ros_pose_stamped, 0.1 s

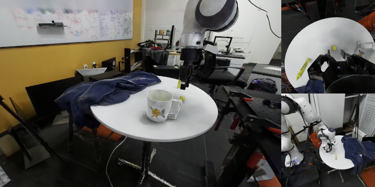R 427 -34 68, -6 14 -99, 27 96 12, 51. Camera 460 521 282, 27 -85 -45, -94 -33 4
pose: {position: {x: 0.4272, y: -0.0337, z: 0.0683}, orientation: {x: -0.132, y: -0.988, z: -0.067, w: 0.039}}
gripper: {position: 0.0508}

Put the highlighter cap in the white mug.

pose: {position: {x: 0.4372, y: -0.0309, z: 0.0557}, orientation: {x: -0.086, y: -0.996, z: -0.032, w: 0.021}}
gripper: {position: 0.0504}
